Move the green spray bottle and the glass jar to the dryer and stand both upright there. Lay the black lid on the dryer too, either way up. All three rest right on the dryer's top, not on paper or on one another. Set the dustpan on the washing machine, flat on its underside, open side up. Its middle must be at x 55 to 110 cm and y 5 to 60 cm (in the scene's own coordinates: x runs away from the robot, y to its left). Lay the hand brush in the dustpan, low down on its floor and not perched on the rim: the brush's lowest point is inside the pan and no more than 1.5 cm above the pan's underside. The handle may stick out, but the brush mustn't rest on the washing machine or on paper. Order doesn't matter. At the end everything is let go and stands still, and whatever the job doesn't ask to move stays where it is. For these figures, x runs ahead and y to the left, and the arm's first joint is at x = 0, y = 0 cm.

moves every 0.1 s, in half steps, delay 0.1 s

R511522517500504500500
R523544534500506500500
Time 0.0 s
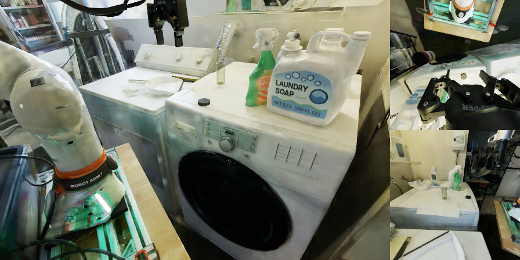C535 R482527393499600496434502575088e388464322

R523544534500506500500
R528556545502508501492
R532562552502510501492
R537568561504512500494
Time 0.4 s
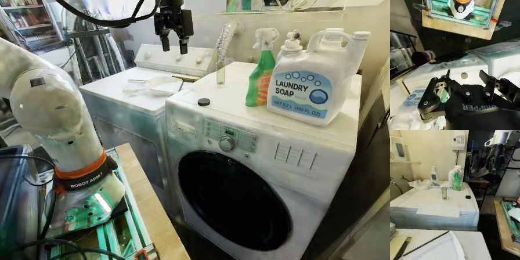C535 R485533397499600496435502576083e392461325

R527552548503510499500
R529554549502510501500
R532556552503512499500
R536564558504514500500
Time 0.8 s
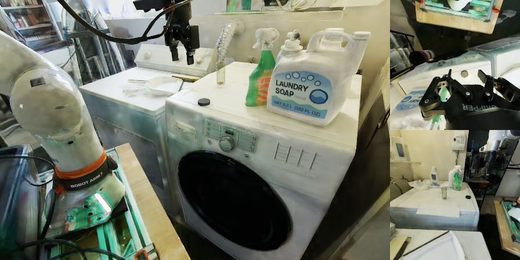C535 R489542404499600497438502579080e398458330

R528552545502512501500
R529556547502512501494
R534558551502512501494
R540564560503512499495
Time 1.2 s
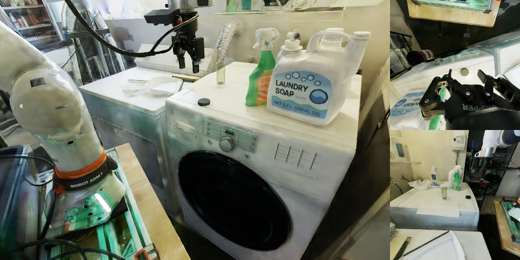C535 R493550411499600498442502581076e405456336

R532548546502510501500
R535552549502510501500
R537550550504512500500
R538552553504512500500
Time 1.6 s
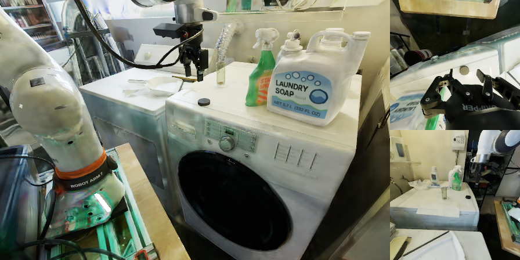C535 R497559416500600498445501583074e412454342

R535548549502510501500
R530544541502508501500
R526536533502508501500
R523530525502506501500
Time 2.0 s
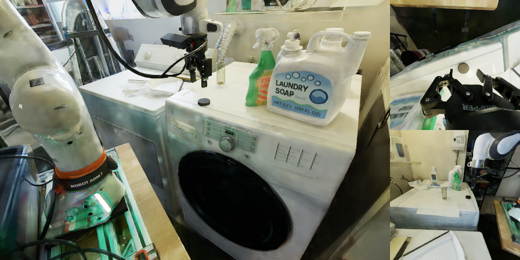C535 R500567422500600499448500585074e419454347

R519524522501506498500
R516518519
R515516518
R516514514
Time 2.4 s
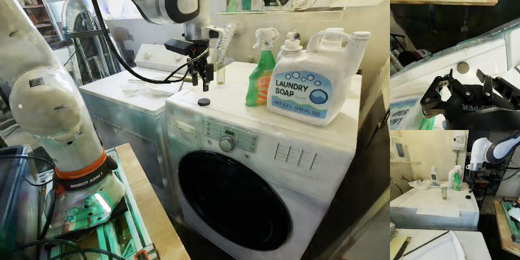C535 R502571424499600500449500586074e423454350

R517514513
R517514513
R517508511
R516504508
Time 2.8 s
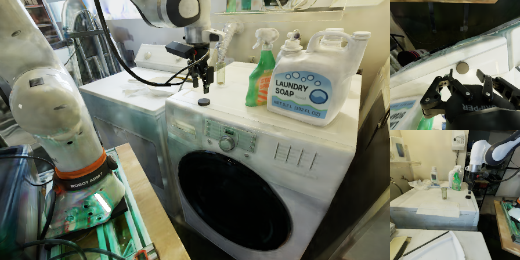C535 R502574425499600500449500586074e424454351

R514500507
R515498506
R513496505
R513496505
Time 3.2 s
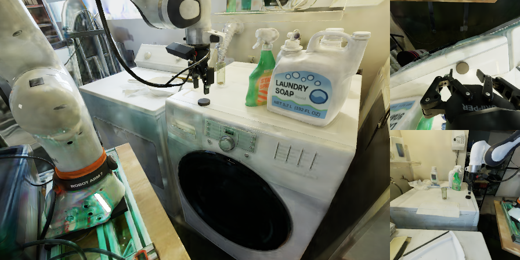C535 R502574425499600500449499586074e425454352

R511498504
R507500503
R504500501
hold
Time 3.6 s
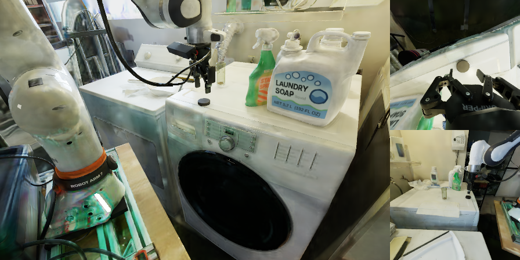C535 R504574426500600500450500587074e426454352

hold
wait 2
R500526500500502500500
R499552502
R499566502
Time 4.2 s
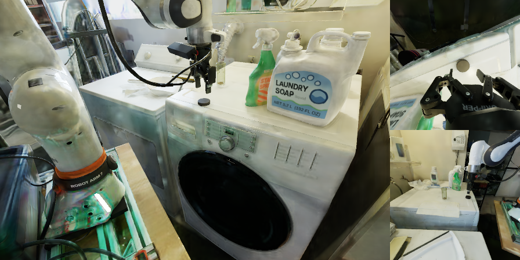C535 R504575426501600500450500587074e427454353

R496570499
R497554497
R497538497
R496522494
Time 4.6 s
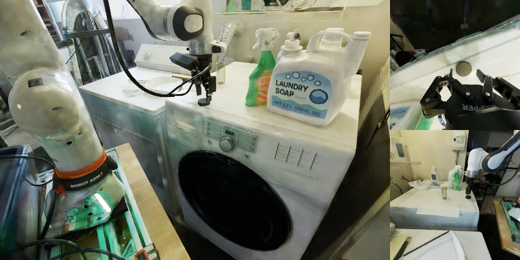C535 R504584427500600500451500587074e432455356

R496516494
R494510493
R494508493
R495506492
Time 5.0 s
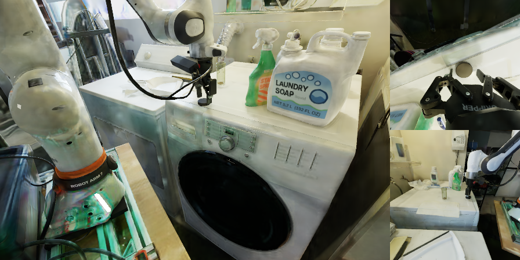C535 R505586428500600500451500587074e433456358

R495504492
R495504492502500501460
R495504492502500501460
R495502492502500501460
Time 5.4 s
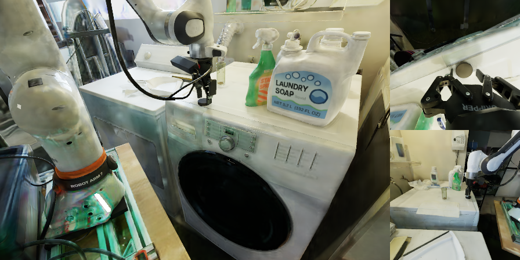C535 R505586428500600500451500587066e433456358

R494500493500500500460
R495498496500500500460
R495498496500500500460
R495498496500500500460
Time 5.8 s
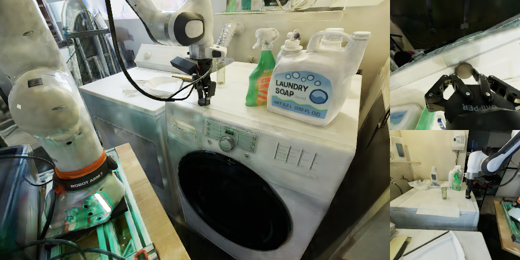C535 R505586427500600500451500587051e433456357

R495498496
R496498499
hold
hold
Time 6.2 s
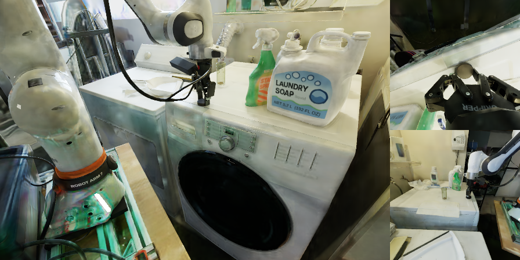C535 R504586426500600500451500587051e432455357

R499478502
R499456502
R499434502
R497416501
R497432501
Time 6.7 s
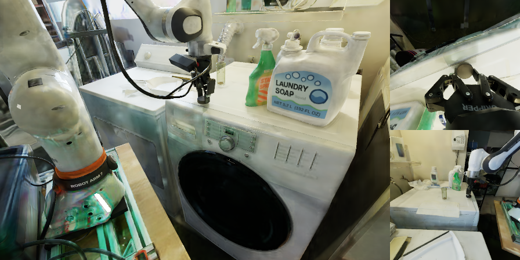C535 R504582426501600500451500587051e430455355

R499452502
R497476503
R499490504500498506490
R499494504500498506490
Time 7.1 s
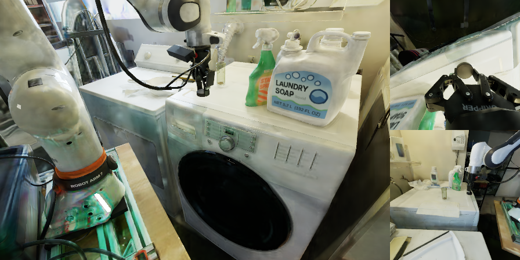C535 R504576426503600501452501588051e426454353

R499494504498498506490
R503494503
R504494506
R504498506
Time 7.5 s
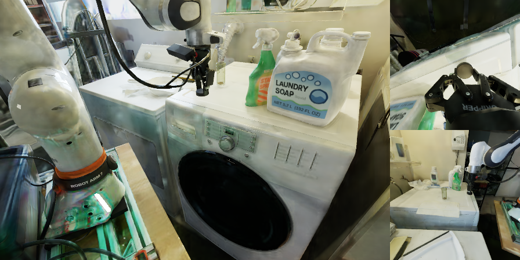C535 R504575426501600500451500587051e426454353

R502502505
R500506504
R501506503
R499504502
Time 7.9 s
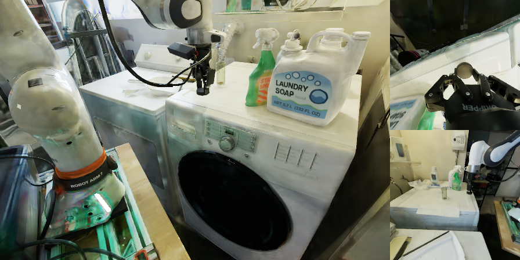C535 R504575426500600500451500587051e426454353

hold
hold
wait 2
R477488515
R456478533
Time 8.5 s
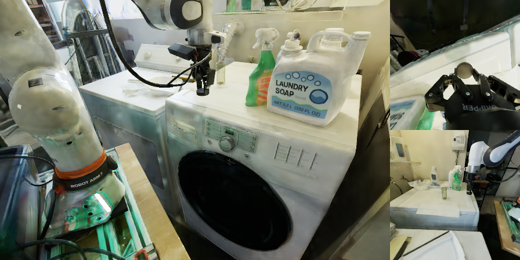C535 R504575427500600500451500587051e427454353

R454478532
R441482538
R432488539
R422494543
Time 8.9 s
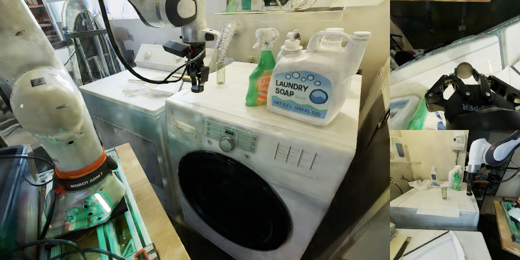C535 R498574433499600500450499586051e426454353

R434496533
R432498532
R430500534
R423504540
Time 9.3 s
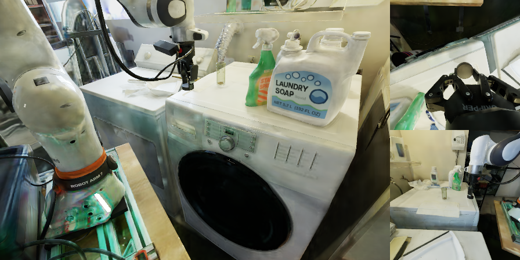C535 R488574440499600500449499586051e424454354

R435504531
R434504533
R433506537
R426508545
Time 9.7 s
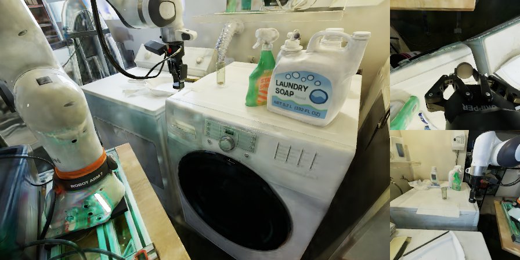C535 R477574447499600500449500586051e423454355

R439508539
R439510543
R439512550
R432514558
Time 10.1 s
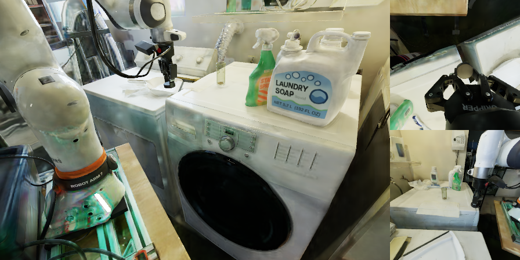C535 R467575452499600499449500586051e422455356

R445512550
R444514552
R444516554
R437518560
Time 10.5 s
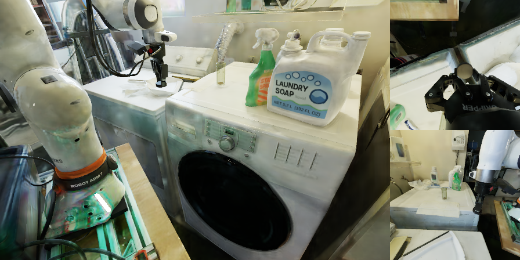C535 R457576459498600499450500587051e423455359

R450516550
R452532548
R457548548
R453562553
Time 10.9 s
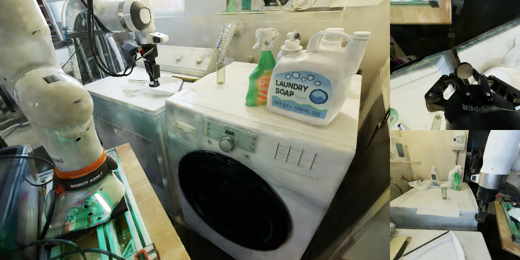C535 R447578466498600499450500587051e425456363

R462556545
R468566539
R479574533
R483580530
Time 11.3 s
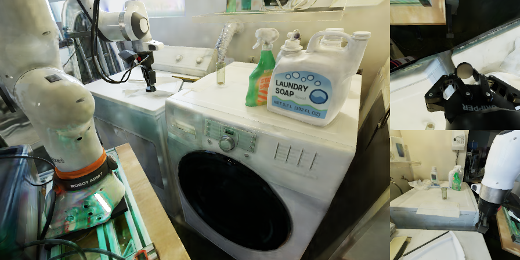C535 R441586470499600498450501587051e429458370

R482576525
R487568523
R493554519
R498544516
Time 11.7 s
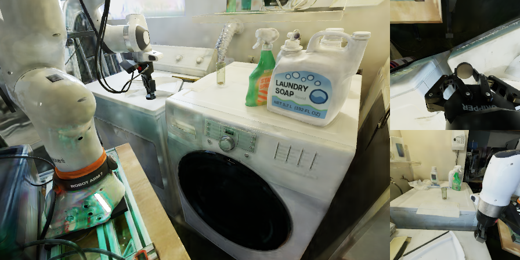C535 R439598472499600498450501587051e435462377

R499534515505500498490
R500528513505500498490
R500524513505502498490
R500522513506502496490
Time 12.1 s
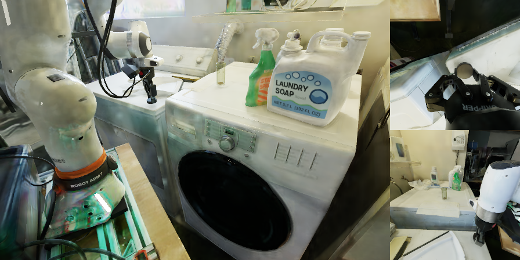C535 R439602473498600498450501587051e437464380

R498522512506502496490
R498520510506502496490
R497516509
R499510508
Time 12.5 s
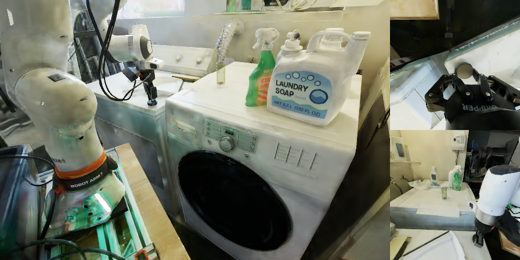C535 R438605473499600498450501587051e438465382

R499504508
R499502508
R499500508
R499502508
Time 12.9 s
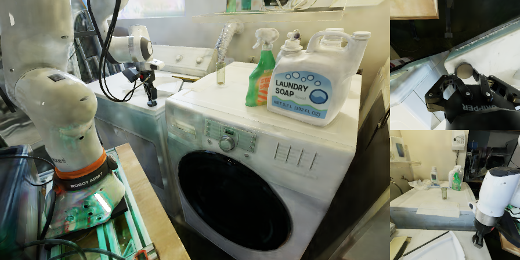C535 R438605473499600499450501587051e438465382

R498502506503500499517
R499502502501500498517
R500502500500500500517
R501500498500500500512
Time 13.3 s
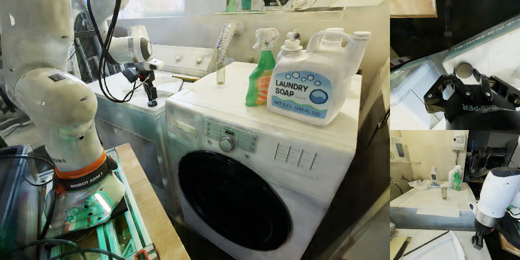C535 R438606474500600500451500587061e438466383

hold
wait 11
R505470498
R511440500
R534404500
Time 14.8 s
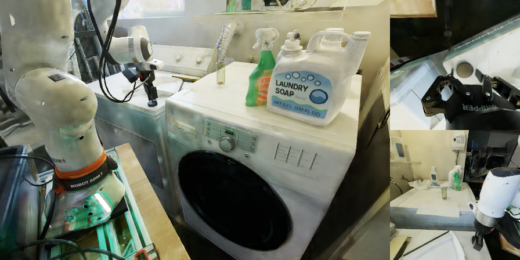C535 R439605475500600500451499587068e438465382

R556374498
R585366495
R602368495
R613384495
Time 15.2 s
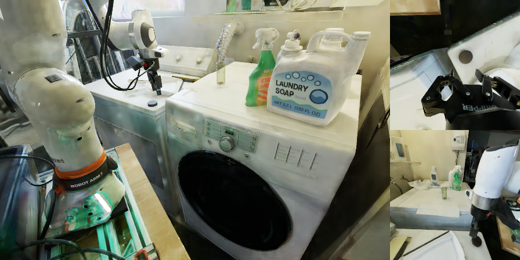C535 R448590475500600502452499588068e435461375

R618398497
R607418499
R594430501
R580440502497496503500
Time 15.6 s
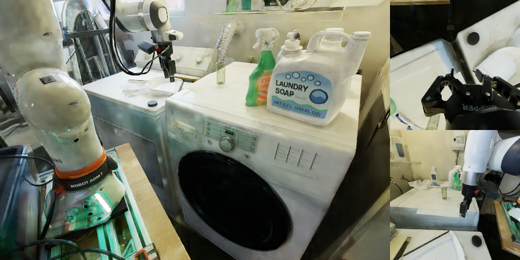C535 R467576475502600502452499588068e434459370

R552456504496496505500
R552458504496498505500
R557458506496498505500
R571456509496498505500
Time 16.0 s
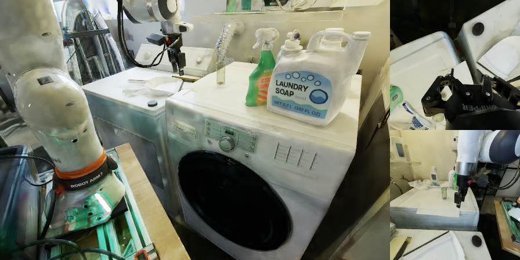C535 R478570475502600501452500588068e436459370

R557466508498496506500
R562468510498496506500
R566468512498496506500
R577464512496498505500
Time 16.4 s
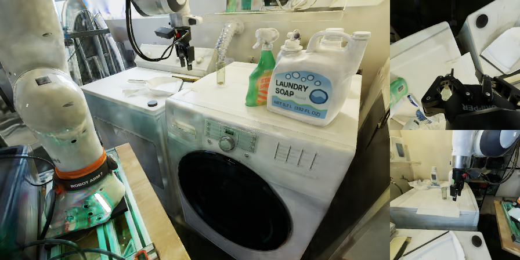C535 R488564474502600502452500588068e439460370

R562470512496498505500
R566472512496498505500
R572474512496496505500
R583470512496496505500
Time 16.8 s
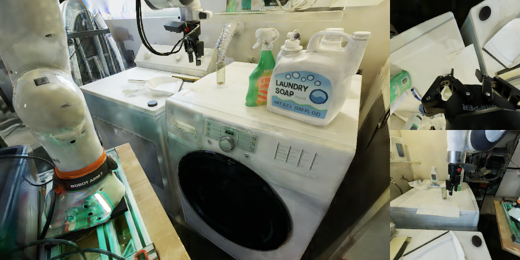C535 R498560475502600502452499588068e442461371

R569476511496496505500
R575478511495496502500
R575480511495496502500
R575480511495496502500
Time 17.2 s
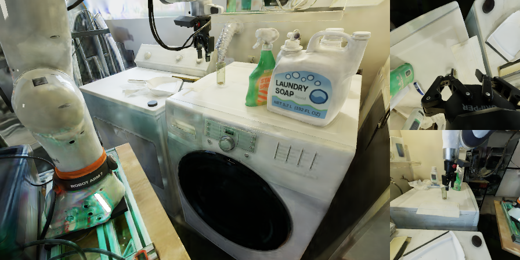C535 R509557475501600502452499588068e447464373

R571482509495496502500
R552488509
R544496508
R538502508
